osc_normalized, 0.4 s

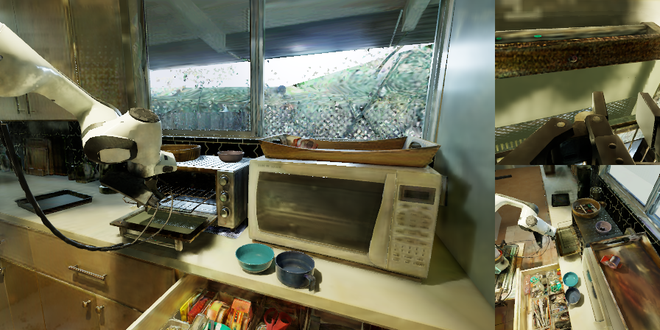R 531 75 158, 27 45 -85, -28 88 38, 28. Camera 37 -594 433, 86 48 -18, 49 -87 0

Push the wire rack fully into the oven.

[0.064, 0.013, -0.088, 0.000, 0.003, -0.006, 0.36]
